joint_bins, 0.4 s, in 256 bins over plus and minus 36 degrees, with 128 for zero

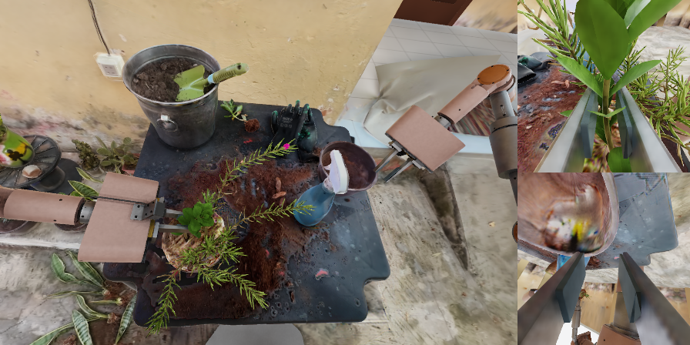R joints 155 -79 -80 -36 31 128 42, 527 -302 154, -34 57 -75, -70 -69 -20, 29. L joints -103 -88 91 -107 -76 103 61, 419 173 179, -7 -93 -35, -100 7 2, 15. Camera 269 117 605, 51 -17 -84, -12 -99 12

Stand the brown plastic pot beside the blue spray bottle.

128 128 128 128 128 128 128 89 128 128 128 127 128 128 127 42
